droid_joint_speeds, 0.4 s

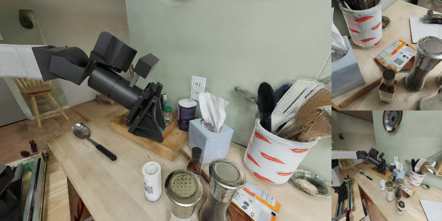R joints -29 98 95 -31 15 10, 403 -262 197, 57 -61 -55, -73 -69 1, 53. Camera 233 -485 414, 57 67 -48, 76 -65 -1

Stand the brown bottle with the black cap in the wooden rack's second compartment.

[-0.01, 0.00, 0.01, 0.00, -0.01, -0.01, 0.27]
